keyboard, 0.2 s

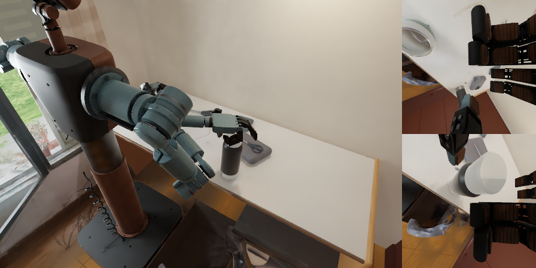R 135 675 733, 0 100 1, -92 0 39, 123, tips -76 -49 122, -114 -186 107, -91 -202 100, -14 -81 61, 5 -92 52. L -205 710 1073, 48 62 -62, 66 21 72, 41, tips -73 77 106, -77 127 113, -55 141 112, -12 82 62, 8 92 53. Camera 928, 0 67 75, 100 0 0

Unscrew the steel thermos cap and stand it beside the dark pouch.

L> z2
